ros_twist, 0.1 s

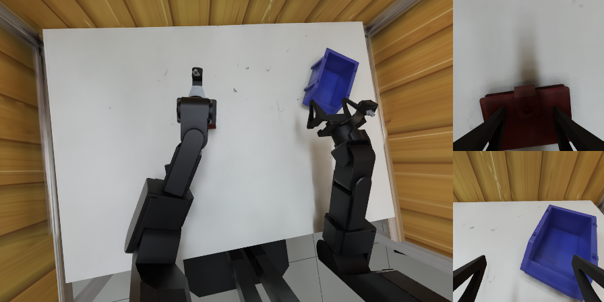R 444 -233 129, 93 -2 -38, -2 -100 0, 99. L 477 134 33, 25 -6 -97, -14 -99 2, 54. Camera 320 148 612, 4 -15 -99, -12 -98 14

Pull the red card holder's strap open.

right_twist: {linear: {x: 0.000, y: 0.000, z: 0.000}, angular: {x: 0.00, y: 0.00, z: 0.00}}
right_gripper: {position: 0.099}
left_twist: {linear: {x: -0.006, y: -0.055, z: 0.025}, angular: {x: 0.02, y: 0.33, z: -1.89}}
left_gripper: {position: 0.054}
